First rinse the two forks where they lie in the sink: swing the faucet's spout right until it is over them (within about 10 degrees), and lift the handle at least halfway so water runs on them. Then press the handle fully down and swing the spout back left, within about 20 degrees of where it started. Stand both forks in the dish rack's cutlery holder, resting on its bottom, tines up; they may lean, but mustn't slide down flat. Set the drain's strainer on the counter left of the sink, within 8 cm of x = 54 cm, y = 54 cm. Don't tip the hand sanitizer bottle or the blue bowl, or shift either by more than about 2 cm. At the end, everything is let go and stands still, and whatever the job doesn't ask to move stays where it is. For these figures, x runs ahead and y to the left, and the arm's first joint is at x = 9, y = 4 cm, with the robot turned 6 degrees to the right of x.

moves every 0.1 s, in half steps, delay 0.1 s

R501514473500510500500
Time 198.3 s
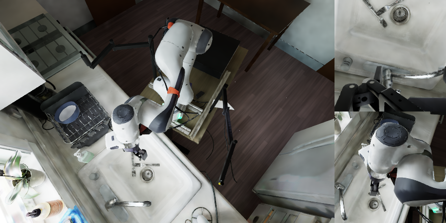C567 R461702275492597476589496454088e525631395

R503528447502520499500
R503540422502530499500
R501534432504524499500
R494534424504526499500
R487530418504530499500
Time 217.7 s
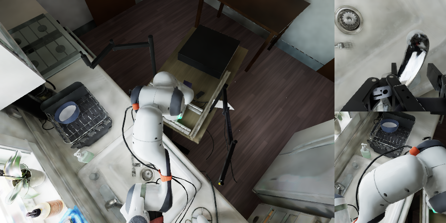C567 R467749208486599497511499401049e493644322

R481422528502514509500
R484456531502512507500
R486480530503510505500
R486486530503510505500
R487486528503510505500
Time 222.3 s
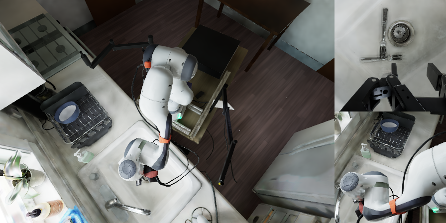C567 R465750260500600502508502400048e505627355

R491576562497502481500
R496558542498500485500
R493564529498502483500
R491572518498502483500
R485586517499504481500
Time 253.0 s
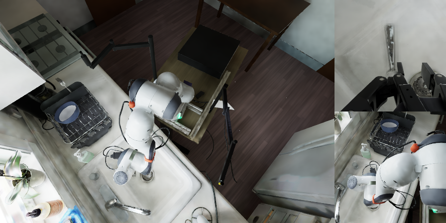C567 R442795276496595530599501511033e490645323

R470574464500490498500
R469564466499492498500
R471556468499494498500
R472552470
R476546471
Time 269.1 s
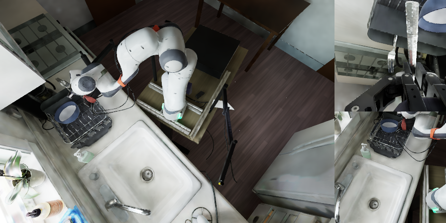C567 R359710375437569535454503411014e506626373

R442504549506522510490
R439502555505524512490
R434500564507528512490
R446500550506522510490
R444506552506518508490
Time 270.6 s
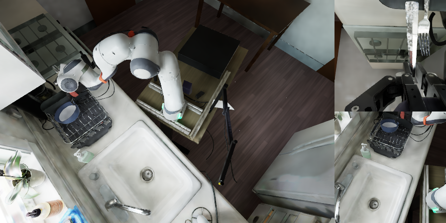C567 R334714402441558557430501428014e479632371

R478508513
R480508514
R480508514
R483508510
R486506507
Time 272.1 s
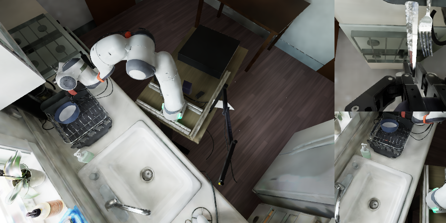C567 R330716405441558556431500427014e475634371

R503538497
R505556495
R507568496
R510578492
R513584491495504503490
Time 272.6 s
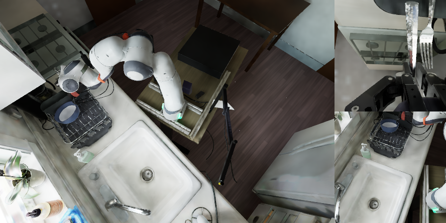C567 R330723405440558556433503426014e472636371

R513562491495504503490
R511556490495504503490
R511548490497504505490
R511546490497504505490
R510538492497504503490
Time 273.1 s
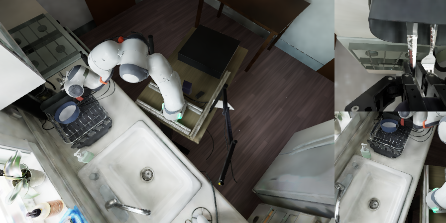C567 R331735404441558556433502426014e467639370

R510534492497504503490
R510528494497504503490
R508524494497504505490
R508520494497504505490
R506518493497504505490
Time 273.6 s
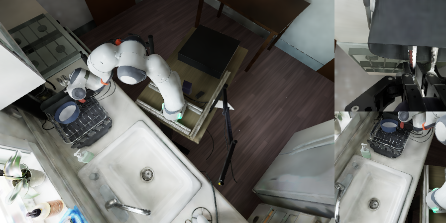C567 R331741404441558556433503426015e464641370

R506518493497504505490
R506518493497504503490
R504516493497504503490
R503510495497504505490
R503504495497504505490
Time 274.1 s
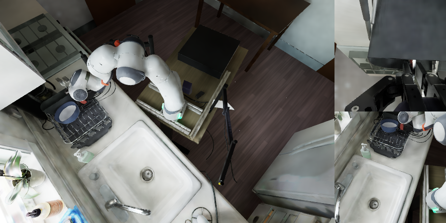C567 R332745403441558556433503426015e463642369

R503500497497504505490
R503500497
R503500497
R503500497
R503500497
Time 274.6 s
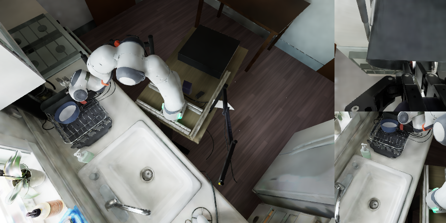C567 R332745403441558556432501427015e463642369

R503502497
R503502497
hold
hold
hold
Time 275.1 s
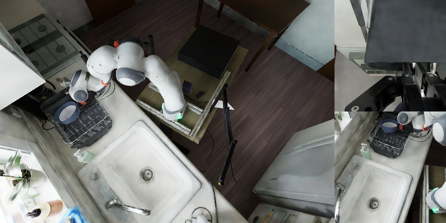C567 R332745403441558556431500427014e463642369

R504500501
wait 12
R501496502500500500514
R501494504500500500507
R512480495500500500517
R520466484500500500509
R542448465500498498510
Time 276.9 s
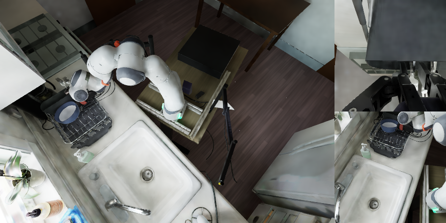C567 R332744403440558556431499427027e464641369

R558434449
R573440438498496491500
R583452432495496486500
R585464431494494482500
R567480455498496485500
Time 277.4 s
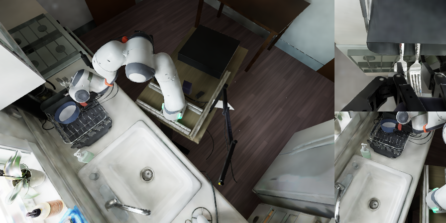C567 R340734392439560552434497425033e475634368

R565486454498496485500
R566490451496496483500
R573488440495494480500
R560488451498494483500
R562486450498494483500
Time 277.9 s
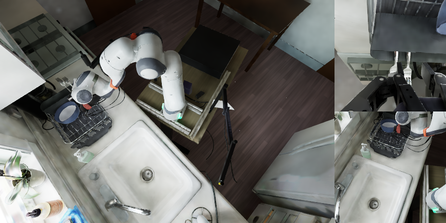C567 R350731381441566546437499422033e486630369

R565486446496492483500
R571486437494492482500
R560486451496494484500
R562484450496494484500
R565484448494492482500
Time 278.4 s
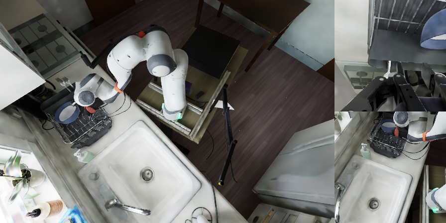C567 R360729370444572540441499419033e495627370

R571484439495490480500
R559486453496492484500
R560488449496492484500
R565490446494492482500
R571490437495490480500
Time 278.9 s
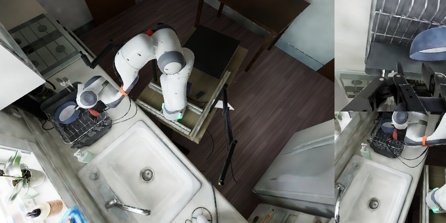C567 R370726360447578534445499416033e504626371

R558490449496492483500
R559490447496492483500
R561494445494490482500
R567496437493490480500
R556496450496492483500
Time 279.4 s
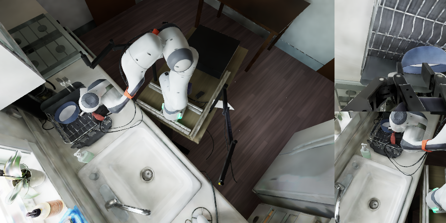C567 R380725349453584527450500414033e511626373

R559498447496490483500
R562502441494490482500
R570504433493488480500
R556502448494490482500
R557504446495490480500
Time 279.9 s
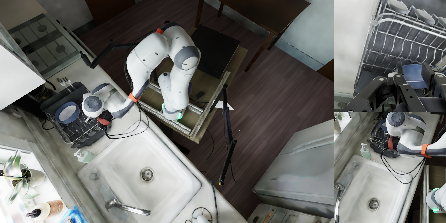C567 R391726337458588521455500411033e515626376

R560508443495488480500
R567512432495488478500
R555510446496490483500
R555512444497490481500
R558516442495488480500
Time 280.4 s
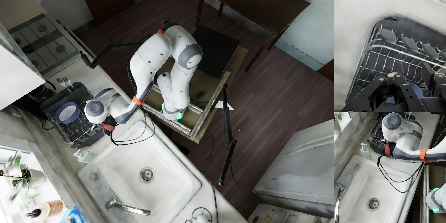C567 R400728327465592516460501409033e517626377

R566520434493486478500
R552516447495490480500
R555520446497490481500
R556524442495488480500
R562530433495486478500
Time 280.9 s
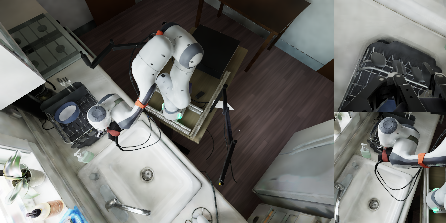C567 R410731317473596511465500406033e517626377

R549526446497488481500
R547530444497488479500
R549536438497488479500
R555542429496488476500
R544536441497490479500
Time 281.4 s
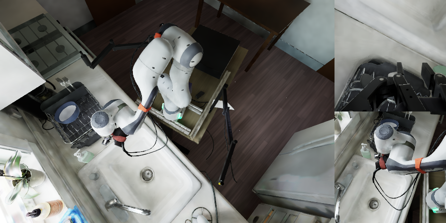C567 R420736307481598506471500404033e515626376

R544540441497490479500
R543544436497488479500
R547548427496486476500
R534540436497488481500
R529544433497488481500
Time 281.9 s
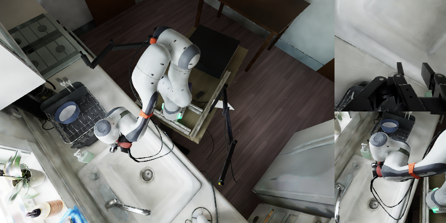C567 R431744298491600504477502403033e511626372

R528550429495488480500
R532558421493488478500
R523550432494490482500
R521556431494490482500
R522562427494488482500
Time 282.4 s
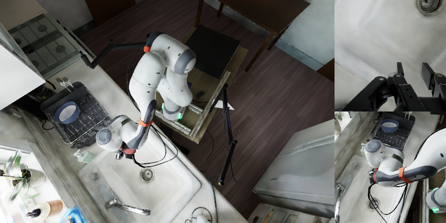C567 R438752290501600502483502402033e506626365

R528570422495488480500
R519558433496490483500
R519564433496490483500
R517570432494490482500
R522580427495488480500
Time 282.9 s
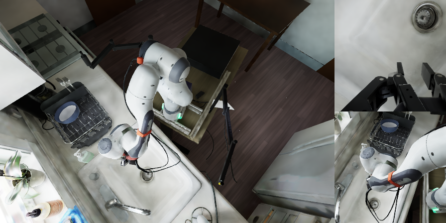C567 R445762282510599502489503401033e499628356

R516568438496490483500
R514574437496490483500
R515578434494490482500
R518588430495490480500
R513574439494492484500
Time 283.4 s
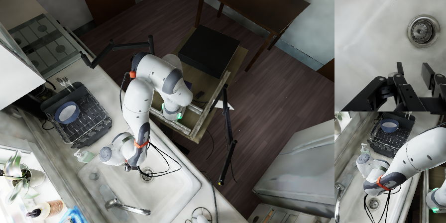C567 R450774276519598502495503400033e492632345

R514578437494492482500
R516582436494492482500
R519590433495490480500
R513576439494492484500
R511582439494494482495
